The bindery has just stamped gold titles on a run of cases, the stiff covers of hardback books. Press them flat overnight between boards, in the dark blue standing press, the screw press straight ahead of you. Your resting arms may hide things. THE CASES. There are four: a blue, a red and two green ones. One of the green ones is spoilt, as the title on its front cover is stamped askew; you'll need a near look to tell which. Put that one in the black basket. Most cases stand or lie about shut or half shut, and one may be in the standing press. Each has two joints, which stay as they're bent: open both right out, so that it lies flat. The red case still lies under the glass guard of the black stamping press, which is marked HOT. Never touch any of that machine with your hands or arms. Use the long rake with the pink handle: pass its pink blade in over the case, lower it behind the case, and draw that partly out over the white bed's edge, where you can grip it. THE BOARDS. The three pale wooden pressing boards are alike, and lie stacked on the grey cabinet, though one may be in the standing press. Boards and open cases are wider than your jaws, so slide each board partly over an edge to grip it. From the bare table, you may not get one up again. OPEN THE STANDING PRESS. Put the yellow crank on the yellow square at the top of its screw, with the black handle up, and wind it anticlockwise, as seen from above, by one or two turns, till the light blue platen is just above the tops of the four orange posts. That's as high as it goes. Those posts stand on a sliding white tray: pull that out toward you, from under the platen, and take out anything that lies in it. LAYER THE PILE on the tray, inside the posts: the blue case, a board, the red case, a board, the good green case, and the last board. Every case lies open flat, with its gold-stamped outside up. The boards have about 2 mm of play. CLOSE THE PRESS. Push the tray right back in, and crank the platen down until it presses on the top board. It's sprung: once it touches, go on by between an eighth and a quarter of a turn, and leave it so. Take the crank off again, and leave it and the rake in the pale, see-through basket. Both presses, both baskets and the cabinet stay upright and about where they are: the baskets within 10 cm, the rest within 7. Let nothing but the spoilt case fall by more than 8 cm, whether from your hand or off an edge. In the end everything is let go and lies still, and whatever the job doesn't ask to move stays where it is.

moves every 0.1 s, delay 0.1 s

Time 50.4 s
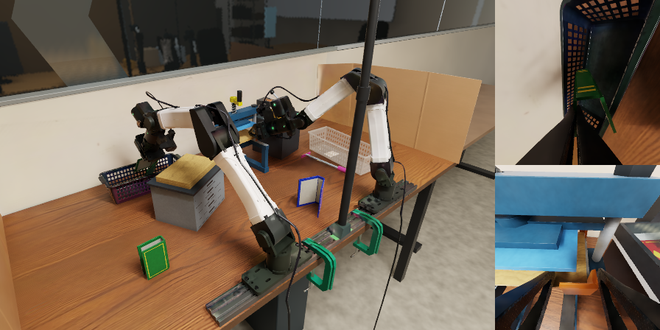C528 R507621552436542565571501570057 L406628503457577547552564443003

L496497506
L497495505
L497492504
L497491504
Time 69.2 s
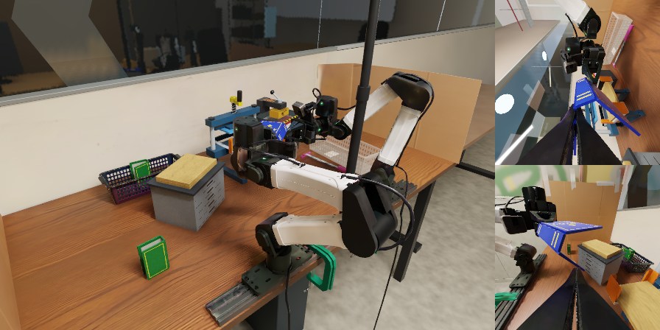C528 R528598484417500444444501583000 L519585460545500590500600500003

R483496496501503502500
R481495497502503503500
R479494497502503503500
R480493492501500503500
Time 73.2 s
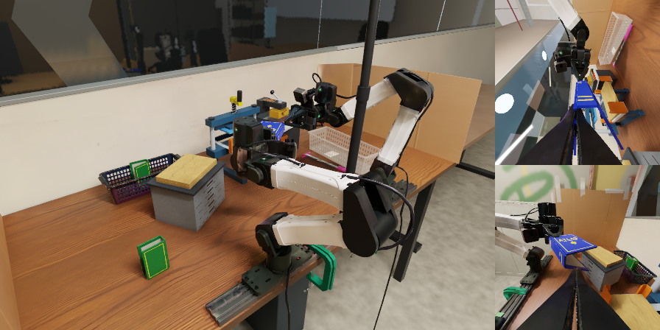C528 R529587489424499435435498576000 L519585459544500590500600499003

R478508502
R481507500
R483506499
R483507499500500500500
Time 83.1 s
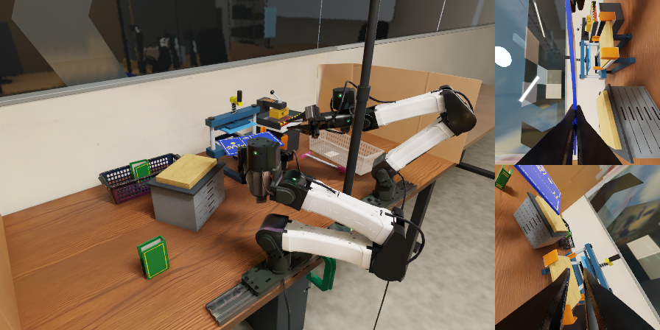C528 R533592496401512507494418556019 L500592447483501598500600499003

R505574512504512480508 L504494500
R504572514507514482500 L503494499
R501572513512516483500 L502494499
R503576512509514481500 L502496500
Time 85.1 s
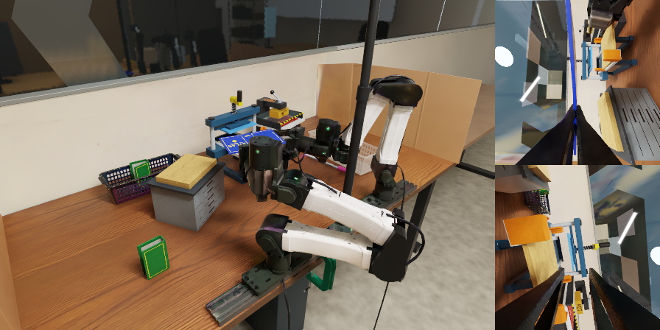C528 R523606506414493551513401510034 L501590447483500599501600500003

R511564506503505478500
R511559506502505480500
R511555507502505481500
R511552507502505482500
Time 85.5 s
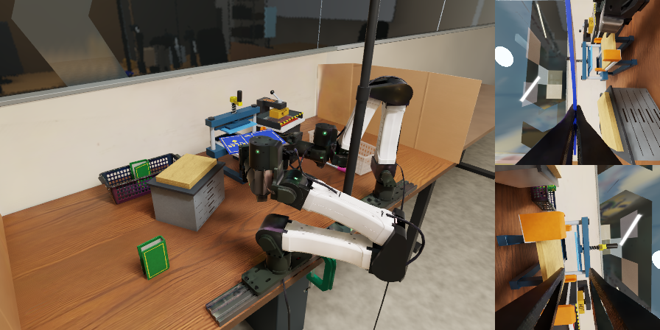C528 R522611506414497551508401507034 L501590447483500599501600500003

R510550507502505482500
R511549508501505483500
R513546507501505484500
R515545507501505484500
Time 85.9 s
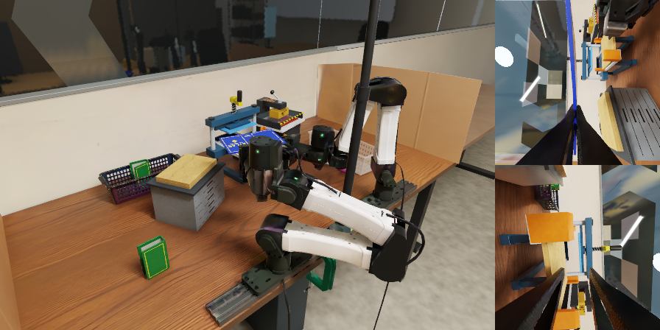C528 R520613507414498551506400506034 L501590447483500599501600500003

R515545506500505484500
R515545506500505484500
R515545506500505484500
R515538505500504486500
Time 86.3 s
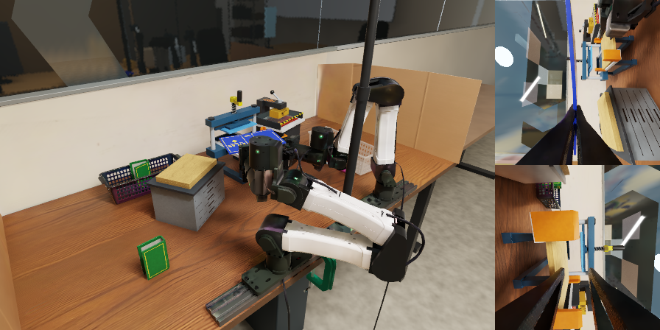C528 R520616507415500553503400505034 L501590447483500599501600500003

R514530503500502489500
R510519502500501493500
R505510501500500496500
R502504500
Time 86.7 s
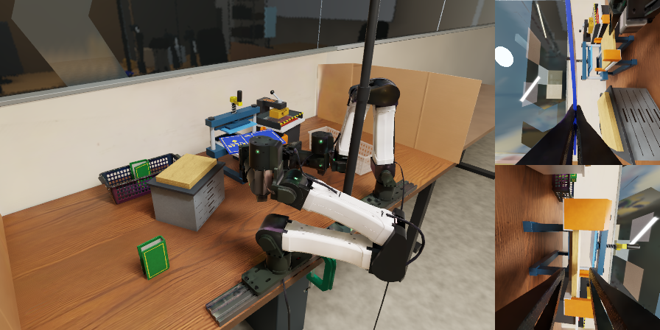C528 R523624508417508555494400505034 L501590447483500599501600500003

R501502499
hold
hold
hold
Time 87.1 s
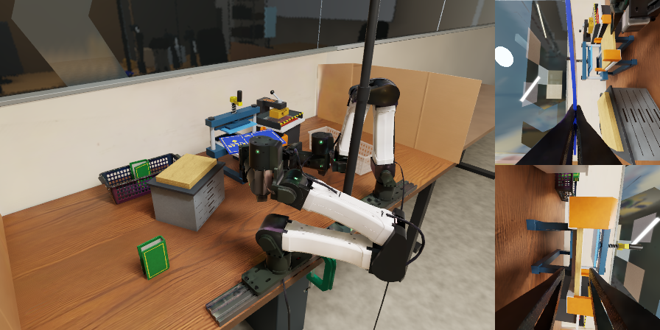C528 R524625508417509555492400505034 L501590447483500599501600500003

hold
R494497501500499502500
R488494502501498504500
R484494506501498504500
R480493508501499504500
R480491508501499504500
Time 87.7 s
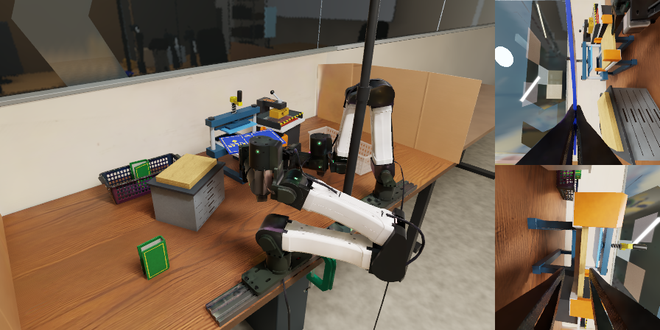C528 R523626510418510556492400505034 L501590447483500599501600500003

R482491507501500504500
R484491506501500504500
R487491504501500504500
R488491505501500504500
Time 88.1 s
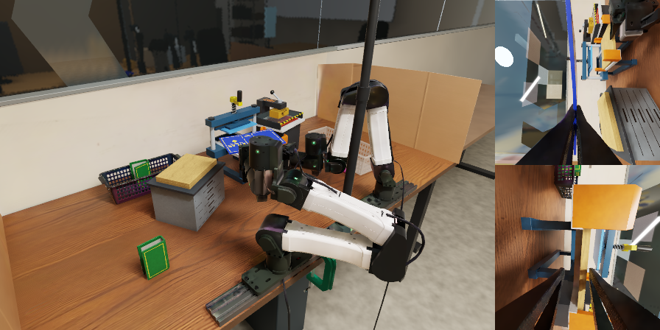C528 R520627512418509557492400505034 L501590447483500599501600500003

R487491505501500504500
R486490507501500504500
R486490506501500504500
R489490504501499504500
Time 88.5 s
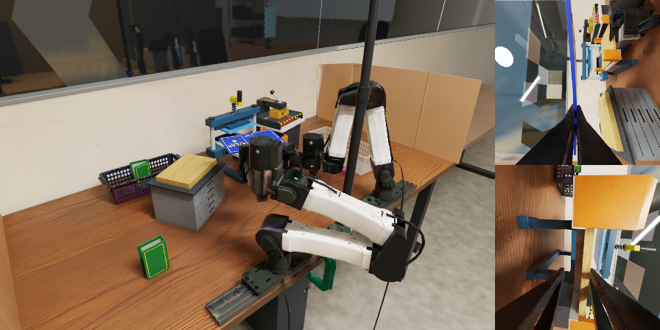C528 R518627514419509558492400505034 L501590447483500599501600500003

R490491501501499503500
R491491500501499503500
R491491500501499504500
R492491500501499503500
R492491500501499503500
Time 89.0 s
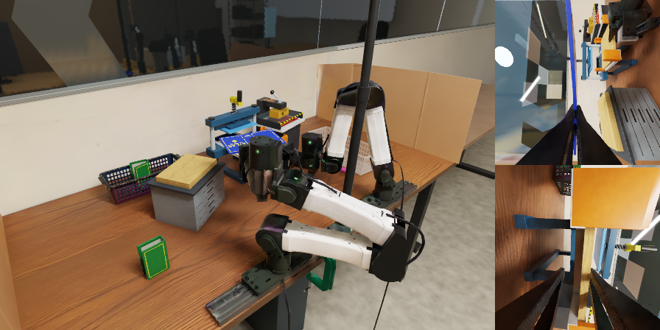C528 R517627515419509558493400504034 L501590447483500599501600500003

R493491500501499503500
R496494499
R498497499
hold
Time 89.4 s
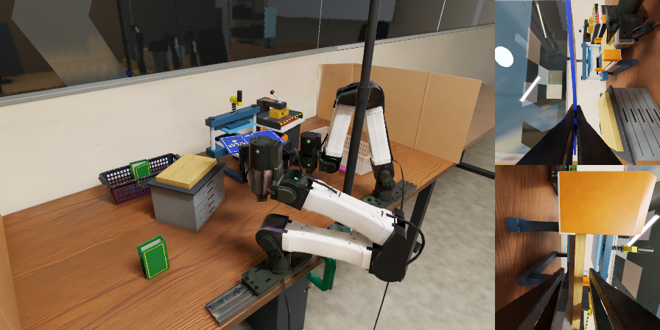C528 R516625515418506558495400504034 L501590447483500599501600500003

hold
hold
hold
R500503499500500499466
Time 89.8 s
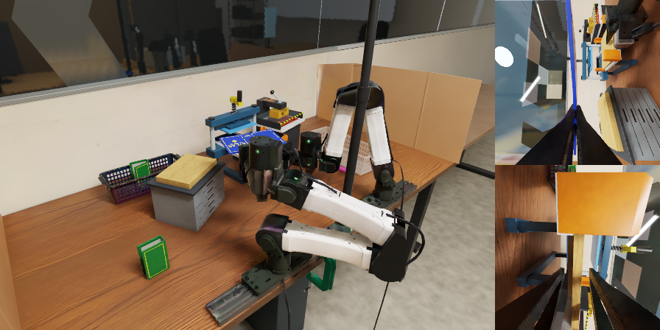C528 R516625515418506557495400503034 L501590447483500599501600500003

R500506499499499498466
R499502500499500497490
R500501501499500496492
R500497501499500497492
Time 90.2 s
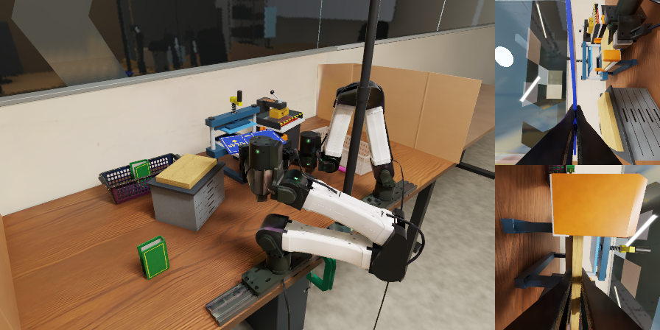C528 R515624515418505558496400503009 L501590447483500599501600500003

R501494500499500497492
R502491500
R502487500
R502485500
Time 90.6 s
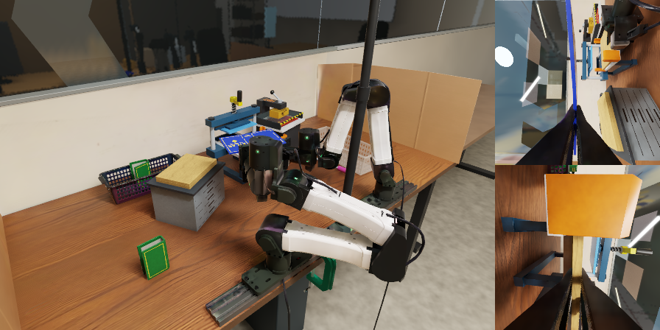C528 R515623516419509558492400504009 L501590447483500599501600500003

R502482500
R501479500
R501476500500500503492
R500472500501500504492
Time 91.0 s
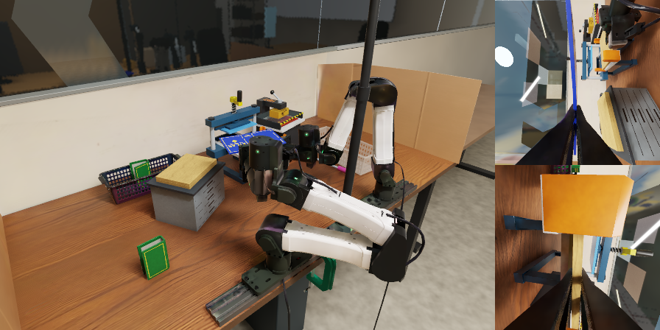C528 R515621515419512557488401505009 L501590447483500599501600500003

R500469500501500505492
R500465499501500505492
R500464498501500505492
R500458498501500507492
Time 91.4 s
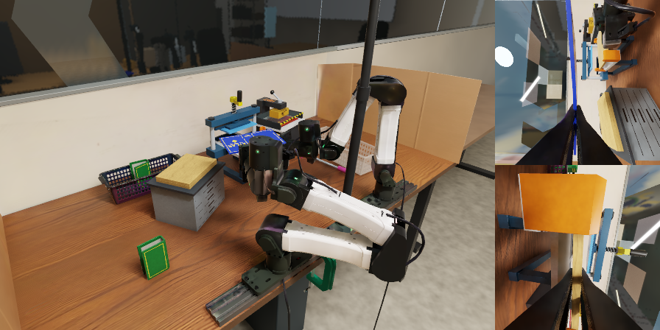C528 R515617515419513557488401505009 L501590447483500599501600500003

R500454498501500509492
R501463499501500508492
R501474499501500506492
R501485499500500504492
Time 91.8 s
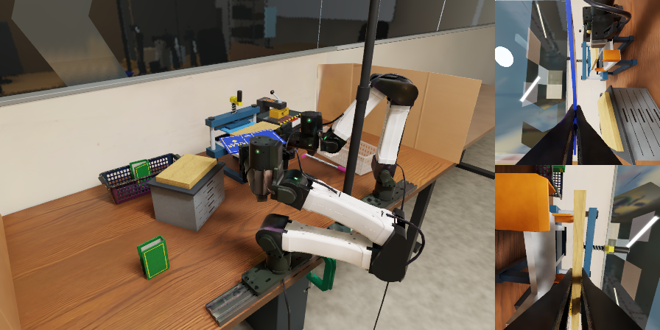C528 R515608515419508557492400504009 L501590447483500599501600500003

R501487499
R501487499500500503492
R501487498500500503492
R501487499500500503492
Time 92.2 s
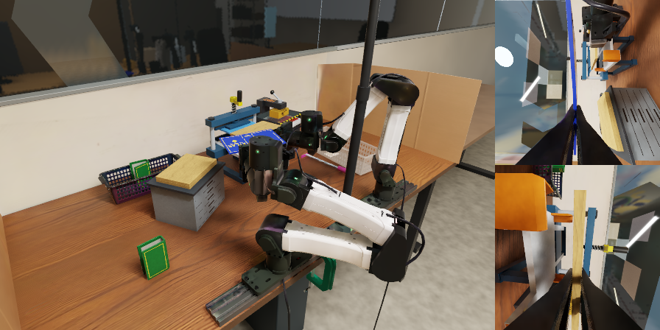C528 R515607515419508557493400504009 L501590447483500599501600500003

R500491499
R500496499
hold
hold
